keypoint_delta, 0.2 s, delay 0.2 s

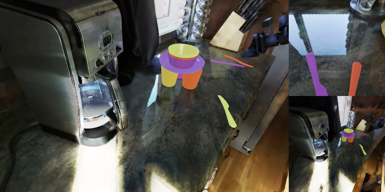R 529 355 836, -67 48 57, 65 1 76, 44. Camera 411, 1 60 80, 100 -2 0

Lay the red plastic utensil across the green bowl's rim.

R471506526546512558573507526
